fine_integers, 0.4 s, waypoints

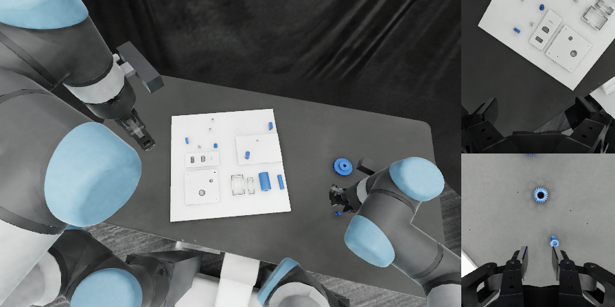R 308 -269 88, 0 0 -100, -34 -94 0, 28. L 333 261 323, 0 2 -100, -64 -77 -2, 85. Camera 143 26 758, 37 7 -93, 18 -98 0
30793,-26887,8805,-30907,5386,46,2813,33266,26138,32288,-29395,10568,41,8496

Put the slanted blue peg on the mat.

40751,-13449,10123,-30903,5385,54,2823,33263,26139,32280,-29395,10568,44,8497
